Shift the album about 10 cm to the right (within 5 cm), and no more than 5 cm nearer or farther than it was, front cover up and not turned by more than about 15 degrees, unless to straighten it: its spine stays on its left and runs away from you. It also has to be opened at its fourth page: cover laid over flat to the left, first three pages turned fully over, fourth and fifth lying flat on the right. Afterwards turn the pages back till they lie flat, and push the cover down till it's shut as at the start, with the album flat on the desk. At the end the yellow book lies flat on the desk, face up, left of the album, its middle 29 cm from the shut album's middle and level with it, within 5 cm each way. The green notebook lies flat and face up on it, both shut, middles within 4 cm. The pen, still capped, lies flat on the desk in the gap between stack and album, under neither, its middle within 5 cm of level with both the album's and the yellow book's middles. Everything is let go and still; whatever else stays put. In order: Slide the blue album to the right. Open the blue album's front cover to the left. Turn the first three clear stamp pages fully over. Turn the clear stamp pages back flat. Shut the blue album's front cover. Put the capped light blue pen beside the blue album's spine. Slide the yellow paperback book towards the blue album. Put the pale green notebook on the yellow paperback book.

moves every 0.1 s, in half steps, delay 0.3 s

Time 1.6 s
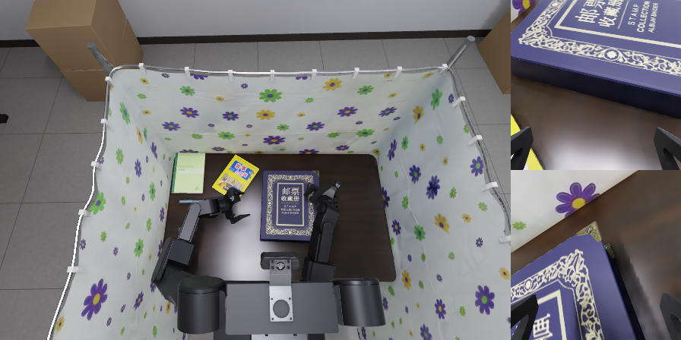C566 R561797359496563577586541471099e556793249 L483808342584551521522504403099e407773269

L524512497496516501500
L513506499499508499500
L508504500e496488514
L507502499e495490510
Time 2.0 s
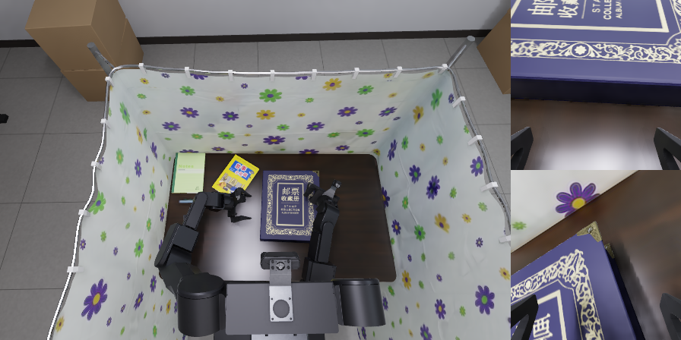C566 R561797359496563577586541471099e556793249 L487811341584554501500501400099e410769281

hold
L494498503
hold
L498498504
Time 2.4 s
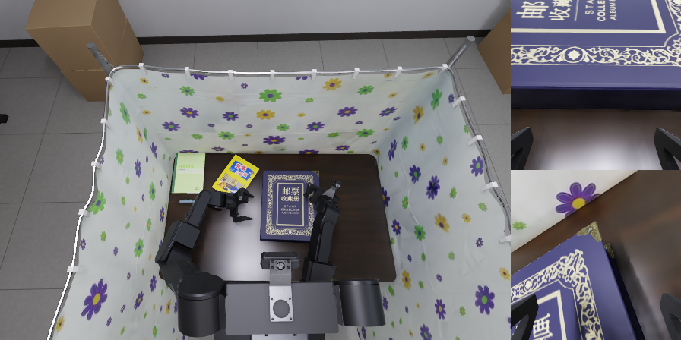C566 R561797359496563577586541471099e556793249 L489812340584554498497501400099e410768283

hold
hold
hold
hold
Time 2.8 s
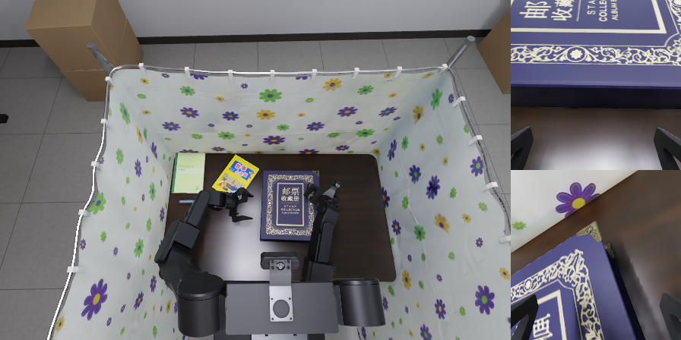C566 R561797359496563577586541471099e556793249 L489812340584554498498501400099e410768283

hold
R507498496497494500500 L514514501
R515494492494488500500 L528526501499502501500
R533486486492480497494e588498502 L545528499
R549478483492476497494e610492503 L562518500
R563468478489468491489 L564508493e532514512
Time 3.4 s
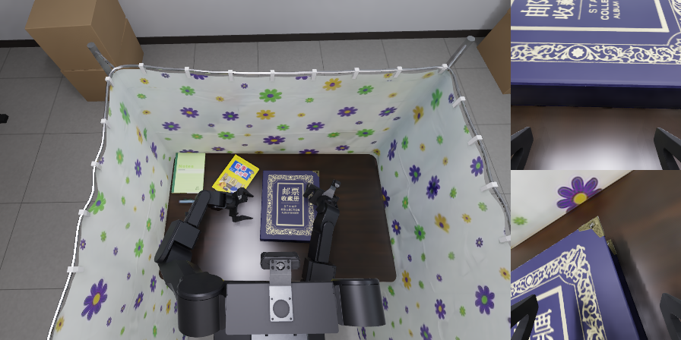C566 R561798358493565575587541473099e558793249 L489813341584554499498501400099e411768284

R557470473487464495493 L559504487500500497500e527516503
R565472479490472498491 L558500480500498497500
R575474481490478498495e613464500 L572496475
R569488481494490505500e600464485 L587490465500500492500
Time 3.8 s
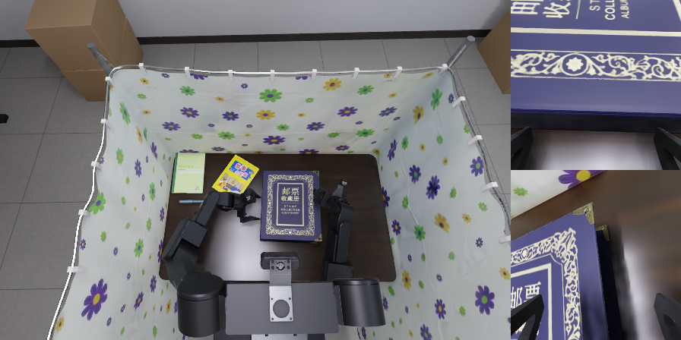C566 R567796353476573565591540489088e577791249 L498817341584555499498500400099e416771286

R575506475494498508500 L588488463500500492500
R567530464491506517500 L585488463500500492500
R570542458488514519500e542476445 L584488465500500494500
R560534465489512515500e549472453 L588486463500500492500
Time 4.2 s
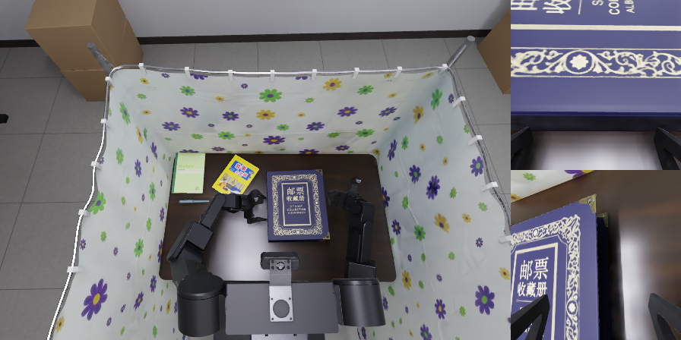C566 R578790349465573558590543501081e596785248 L506819340582557502503500400099e420774285

R560528470491508505500 L590484462500500492500
R530514486497506506500 L580488463500502494500
R512514492e523484487 L572486467502502493500
R502510493e532480490 L538472471502504493500
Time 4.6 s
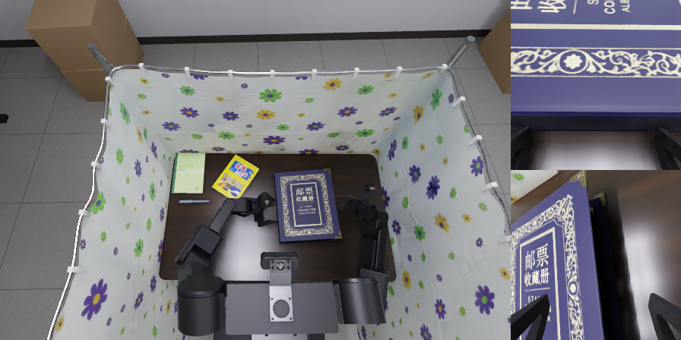C566 R587794344459572556585553495081e603782241 L515819338582557505506500400099e426778283

R503512489494498497500 L506458471500506494500
R503508492 L468434486496502496500
R497506494 L443416500493498501500
R500506494e524484494 L440420532480494513500
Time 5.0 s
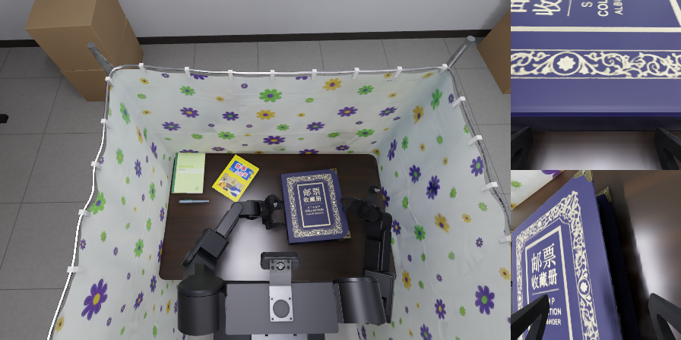C566 R592795343459571558583555492081e607779239 L524817335583556505507499400099e431780281

R499506496e529482496 L459424550465492521500
R503504494 L477418572462492526500
R503496503 L475424568456492529500
R500496503 L473434562450490529500
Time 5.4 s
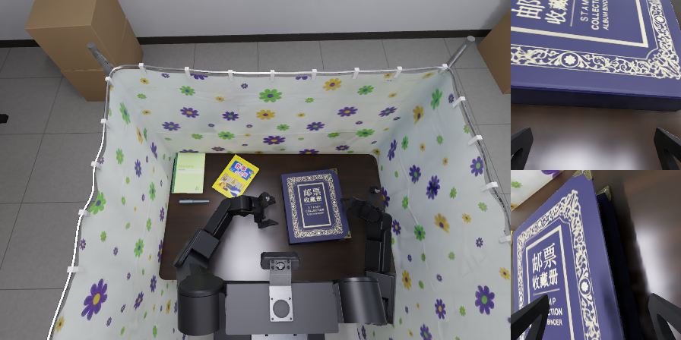C566 R591796343458570558582556491081e609778238 L515807333581559498508485402099e425778280

R500496503 L474432564449488527500e497414595
Re517488501 L488426562454474515500e493420576
Re520486501 L490426560461466514500
R502502496 L500436535469454496491
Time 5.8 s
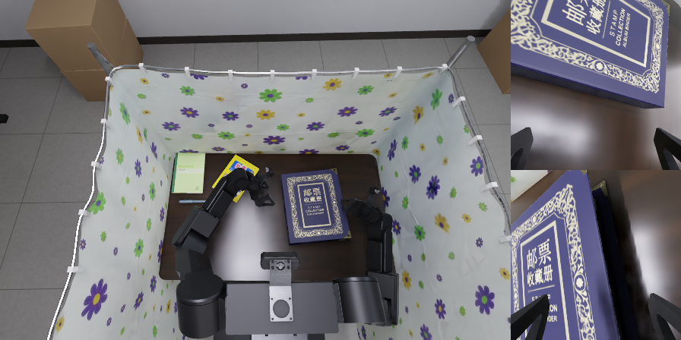C566 R592797342459572556583555491081e611776237 L509788348569569479524451416099e424765299

L520438525481446485491
R496502498 L531432507493448480490e478504485
L537436499497450479495e484510482
L526444496498452486491
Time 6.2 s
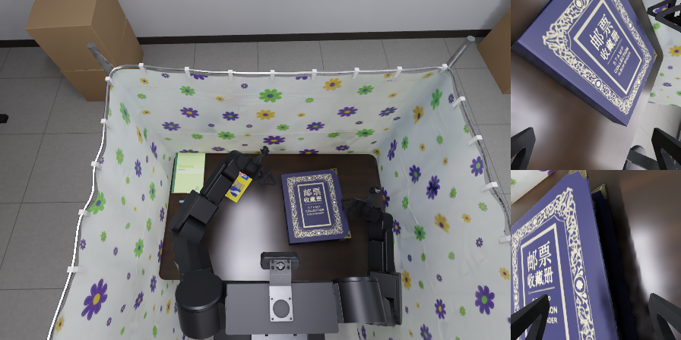C566 R592796342459572556583554491081e613775238 L507775360572567481549432446093e423755309

L537438496495448480494
L544436492495452477492
Re511492501 L546432491497456476495
Re511490501 L537438493500462479494
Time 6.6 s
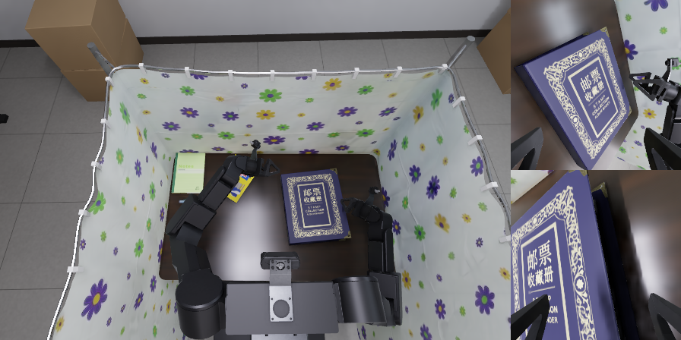C566 R592797342459572556583555491081e613775237 L511765366581558511559423475081e422757306

L530446492500468482500
L525462491499478487500
L519468491501486489500
L510482491502492493500
